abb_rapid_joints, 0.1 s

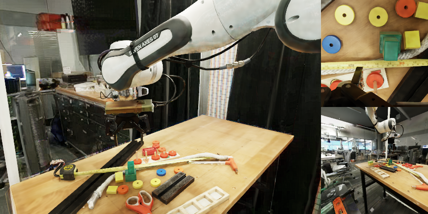R joints 17 26 -8 -89 3 115 42, 672 120 138, 0 0 -100, 56 83 0, 82. Camera 141 460 431, 71 -66 -25, -69 -72 -3
MoveAbsJ [17.0,25.6,-8.1,-89.3,3.2,115.4,42.2], vmax, fine, tool0;
g_MoveTo 81.8;

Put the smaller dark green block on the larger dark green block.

Stop;
